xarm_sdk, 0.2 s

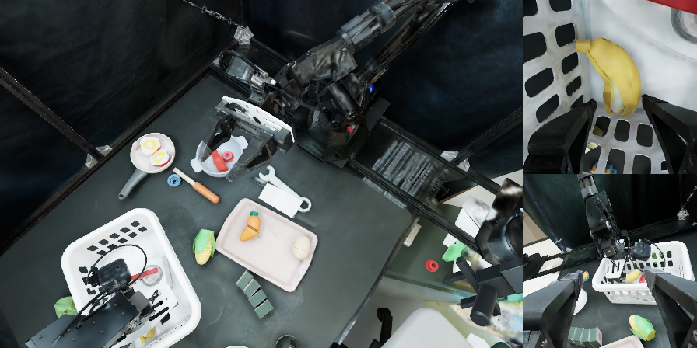R 55 -117 291, -1 100 -2, 96 0 -29, 59. L 28 191 39, 6 25 -97, -26 -93 -25, 45. Camera -120 -12 707, 24 -30 -92, -77 -63 0
right.set_servo_cartesian([55.0, -116.6, 291.4, -93.9, -73.2, 4.1])
right.set_gripper_position(844)
left.set_servo_cartesian([27.7, 190.6, 39.4, -165.2, 0.3, -15.6])
left.set_gripper_position(645)

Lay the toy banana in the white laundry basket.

right.set_gripper_position(849)
left.set_servo_cartesian([27.7, 187.3, 70.7, -165.8, 0.2, -15.7])
left.set_gripper_position(654)
